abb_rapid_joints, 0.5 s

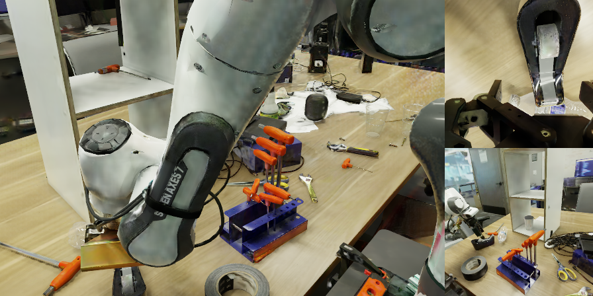R joints 75 33 -42 -131 2 163 75, 508 254 97, 29 -20 -94, 61 80 2, 83. Camera -33 558 634, 62 -65 -45, -72 -69 0
MoveAbsJ [75.4,33.4,-41.9,-130.7,1.6,162.9,75.5], vmax, fine, tool0;
g_MoveTo 82.6;

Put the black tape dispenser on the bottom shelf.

MoveAbsJ [87.2,41.3,-49.8,-133.2,-5.3,171.8,80.5], vmax, fine, tool0;
